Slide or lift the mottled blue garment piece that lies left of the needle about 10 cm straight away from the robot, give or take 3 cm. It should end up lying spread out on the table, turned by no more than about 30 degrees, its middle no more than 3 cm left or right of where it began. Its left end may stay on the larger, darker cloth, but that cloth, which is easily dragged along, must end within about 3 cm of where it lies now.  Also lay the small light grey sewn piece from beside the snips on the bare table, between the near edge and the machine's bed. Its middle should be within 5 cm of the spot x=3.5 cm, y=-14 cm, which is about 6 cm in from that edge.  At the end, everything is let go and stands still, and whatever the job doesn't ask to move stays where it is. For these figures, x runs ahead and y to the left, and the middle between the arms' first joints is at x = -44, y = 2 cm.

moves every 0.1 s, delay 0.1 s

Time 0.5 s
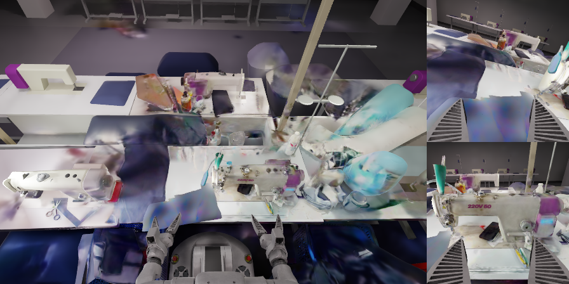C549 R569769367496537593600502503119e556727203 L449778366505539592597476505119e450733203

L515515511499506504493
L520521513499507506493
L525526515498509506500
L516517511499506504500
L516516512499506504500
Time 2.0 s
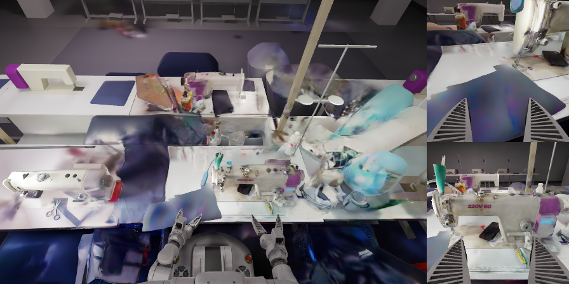C549 R569769367496537593600502503119e556727203 L475806382524549584597497474104e432755230

L507513509500503502500
L504513508
L503511507
L502506505
L501505504
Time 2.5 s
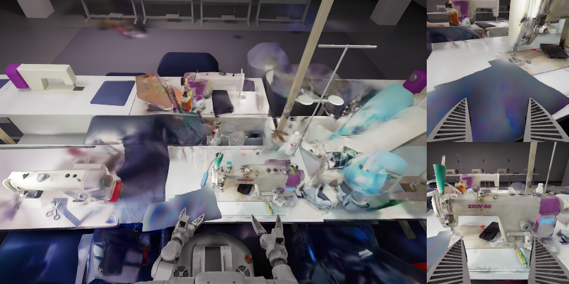C549 R569769367496537593600502503119e556727203 L478813386526551582595500470104e431758236

L501504504
L501504504
L501504504
L501505503
L500506503
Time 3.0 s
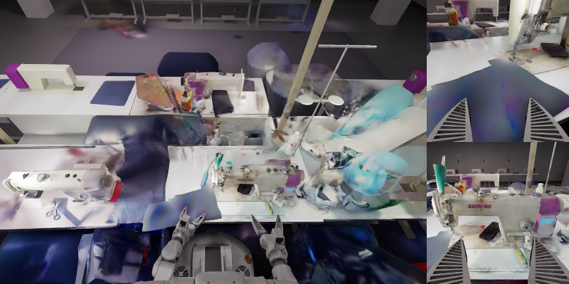C549 R569769367496537593600502503119e556727203 L479815388526550583595500470104e431759237

L500507502
L500507500
L499506499
L499506498
L499506498
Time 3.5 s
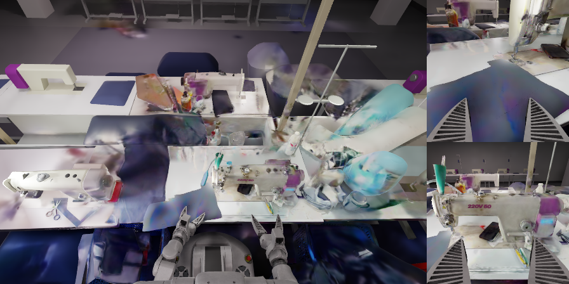C549 R569769367496537593600502503119e556727203 L479816389526549583595500470104e431760238

L499506498
L499506498
L499506498
L499506498
L499506498
L499506498
L499506498
L499506498
L499506498
L497505504
L494505510
L492505514
L490505515
L489505515
L489505515
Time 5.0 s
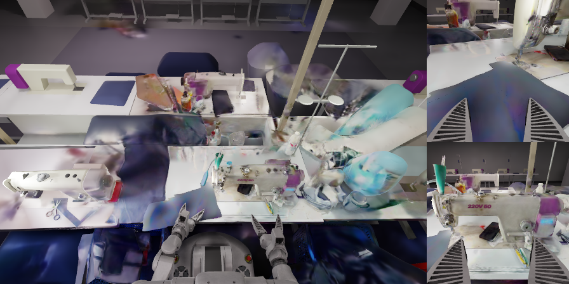C549 R569769367496537593600502503119e556727203 L477815395527549583595500470104e431761243

L490506516
L490506516
L492505516
L493505516
L495505516
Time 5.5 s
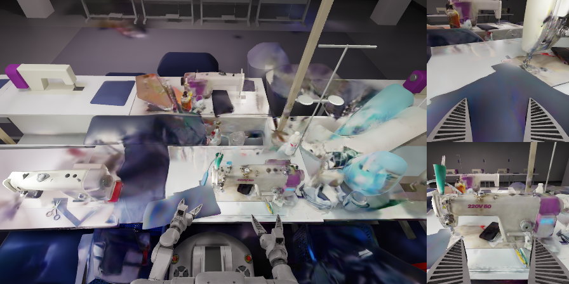C549 R569769367496537593600502503119e556727203 L474815403527549583595500470104e430763250

L496505516
L497506509
L498506508
L499505509
L499505509
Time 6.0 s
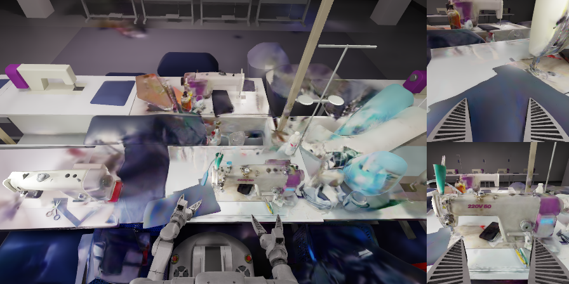C549 R569769367496537593600502503119e556727203 L473815409526549583595500470104e430765256

L499506505
L499506503
L500505503
L500505504
L500505504
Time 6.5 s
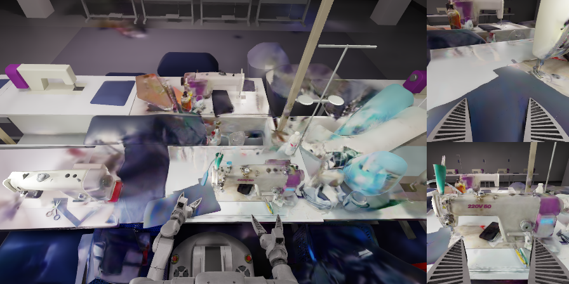C549 R569769367496537593600502503119e556727203 L473815413526549583595500470104e430765260

L499505504
L499505504
L499505502
L500505499
L500505498
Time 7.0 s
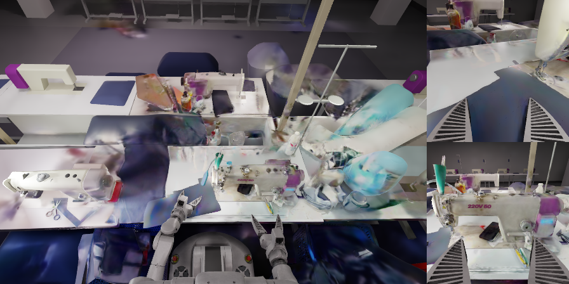C549 R569769367496537593600502503119e556727203 L473815415526549583595500470104e430766262

L500505498
L500505498
L500505498
L500505498
L500505498
L500505498
L500505498
L500505498
L500505498
L500505498
L500495496
L500485493
L502483481499498500500
L503489469500497500500
L503497469499497500500
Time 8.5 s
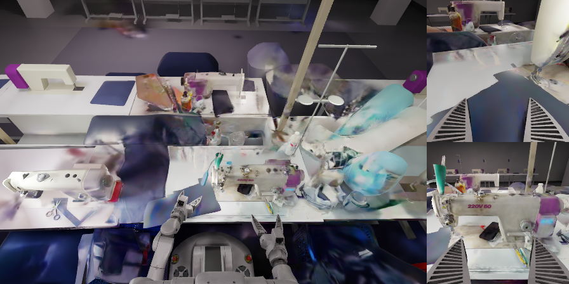C549 R569769367496537593600502503119e556727203 L474810410525549583596500471104e431765259

L503502472499497500500
L503503475499497500500
L504504478500498500500
L502508488
L501512496
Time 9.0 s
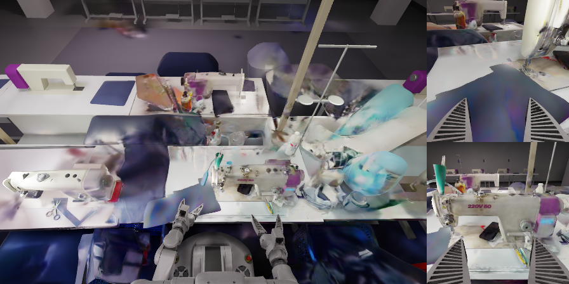C549 R569769367496537593600502503119e556727203 L476810399522550584597500475104e434764247

L500512500
L500507500
L500505502
L500505502
L500506503
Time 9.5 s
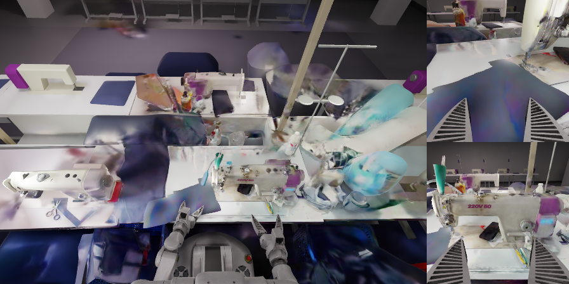C549 R569769367496537593600502503119e556727203 L476815398522550584597500475104e434763246

L500505503
L500506502
L500508501
L499508501
L499507499
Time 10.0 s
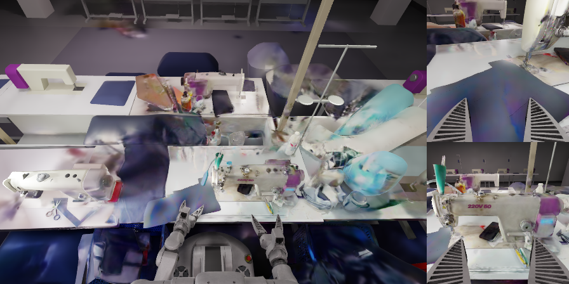C549 R569769367496537593600502503119e556727203 L477816400522549585597500475104e434764247

L499507498
L499507498
L499507498
L499507497
L499507497
L499506498
L499506498
L499507498
L499507497
L499507497
L499507497
L499506498
L498506501
L498505504
L496506507
L495506508498501501500
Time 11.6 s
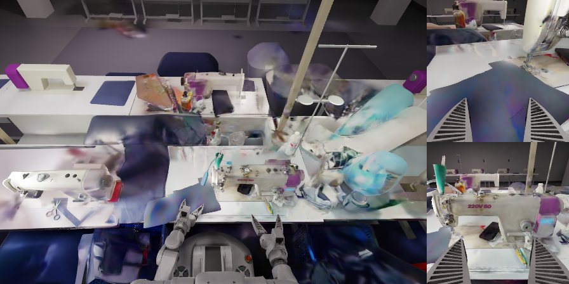C549 R569769367496537593600502503119e556727203 L476815402522548585597500475104e434764248

L493506510498502501500
L491506512498502501500
L490506513499503501500
L490506514499503501500
L491506508
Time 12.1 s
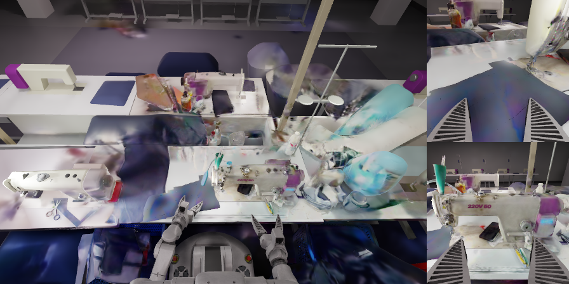C549 R569769367496537593600502503119e556727203 L475815407526549583596500471104e431765254

L492506507
L493506507498501501500
L493506508
L493506505
L494506503
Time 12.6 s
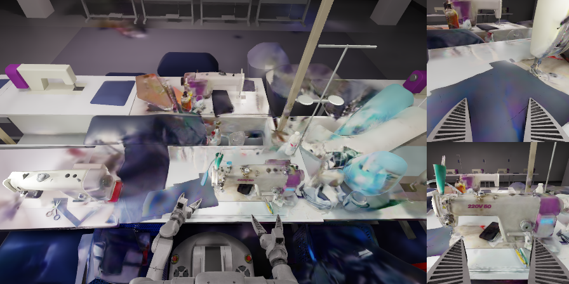C549 R569769367496537593600502503119e556727203 L473816412528549583595500468104e429765259

L495506503
L496506504
L496506505
L497506505
L497506503
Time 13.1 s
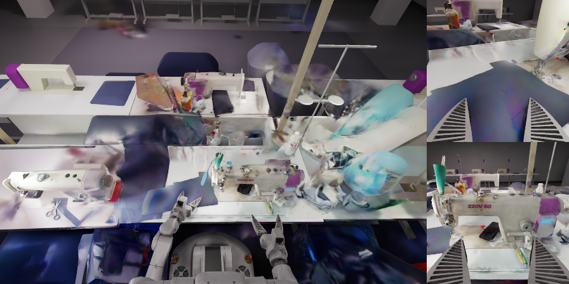C549 R569769367496537593600502503119e556727203 L473816414527549583595500469104e429765262

L497506500
L498506498
L498506498
L498506498
L498506498
L498506498
L498506498
L498506498
L498506498
L498506498
L498506498
L498506498
L498506498
R506503503498497498500 L498493495
R512506505497494497500 L498481492
R513505508497491496500 L495475483
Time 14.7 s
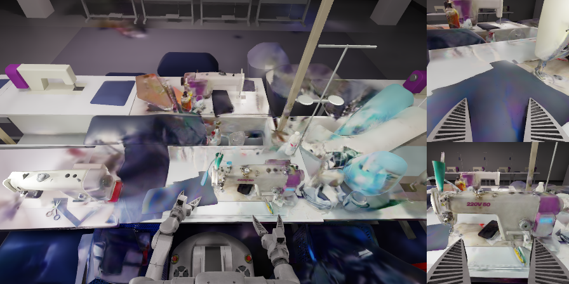C549 R571771367495539592600500506119e558730205 L472814414527550582595500469104e429765261

R514506509496490496500 L494476475
R515507510496490495500 L494479469
R515507511496490495500 L494482467
R516508511496489495500 L493485465
R516508511496489495500e549516525 L494487464
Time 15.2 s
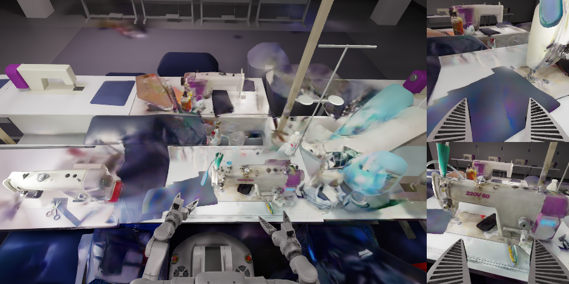C549 R580775371484546587597492522119e573743215 L469801402526550583595501469104e427763251

R509504507497493497500e533507515 L497494476
R513506508496491496500 L497495479
R522510511494487494500 L495491476
R528512514493485492500 L498494482
R527512515493484492500 L501501492
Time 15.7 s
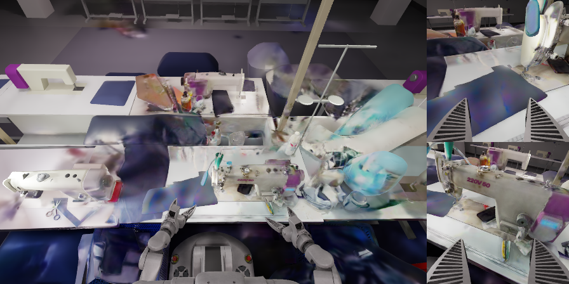C549 R588779374474554580592487538119e592748226 L467796392526550583595501469104e426758240

R528511515493483492500 L501502498
R529509516494483491500 L501501498
R531509516494484490500 L501501498
R530510515494484491500
R530510515494484491500
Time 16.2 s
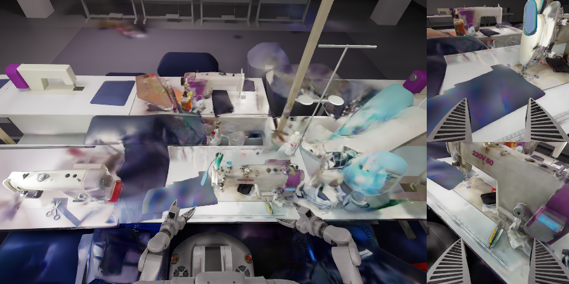C549 R602786381461569561573482566119e618740247 L467796390526550582595500469104e426758239

R530510515494484491500
R531509516494484491500
R532508517494484490500e526464548
R532507519494484490500e522461551
R530507518494484491500
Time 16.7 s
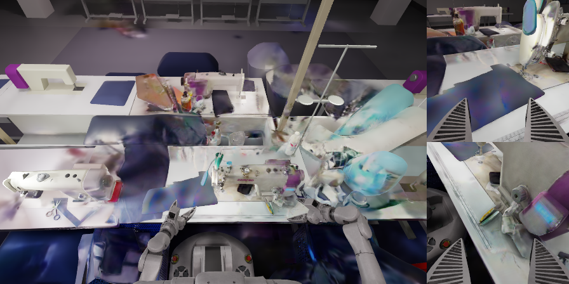C549 R616795386458581540550483585119e630728269 L467796389527551582595500469104e426758238

R531501524496484491500
R530494529498486491500
R526486530500489493500e491511551
R523486532500489493494e488513554
R514489533500490495494e490502552
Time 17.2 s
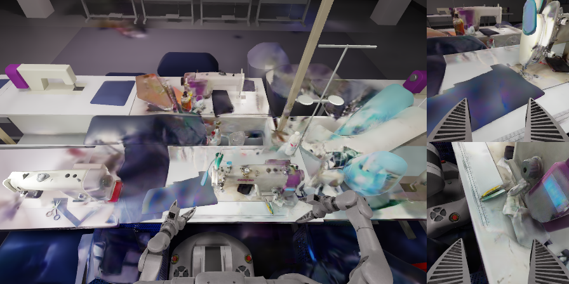C549 R627803389461590522529489595118e632720290 L467796389527551582595500469104e426758238

R510488532501491496500e493491545
R510485530502493497500e495486537
R509482528503495497500
R505482525504496498500
R503491515502497499500
